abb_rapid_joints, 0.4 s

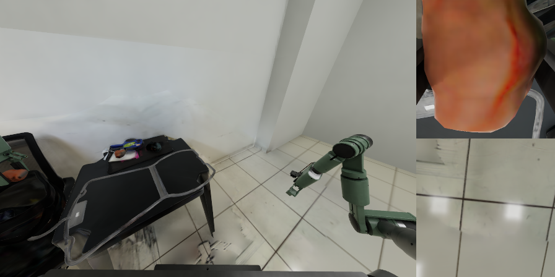R joints 127 -60 -73 -118 45 140 -17, 507 -449 -4, 29 1 -96, 64 -75 19, 75. L joints -25 -8 -3 -90 -103 119 -123, 412 754 180, -7 -5 -100, 94 35 -8, 57. Torso joints 321. Base. Camera 97 -2 536, 87 0 -50, 1 -100 0
T_ROB_R: MoveAbsJ [126.6,-60.0,-72.7,-117.9,44.5,139.6,-16.9], vmax, fine, tool0;
T_ROB_R: g_MoveTo 75.4;
T_ROB_L: MoveAbsJ [-25.3,-7.8,-2.8,-90.4,-102.5,119.3,-123.4], vmax, fine, tool0;
T_ROB_L: g_MoveTo 57.3;
Set_torso [321.0];
Set_base [0.0,0.0,0.0];

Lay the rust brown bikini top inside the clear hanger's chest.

T_ROB_L: MoveAbsJ [-14.5,12.8,0.1,-110.6,-105.5,99.1,-114.0], vmax, fine, tool0;
T_ROB_L: g_MoveTo 51.2;
Set_base [0.0,0.0,-0.2];
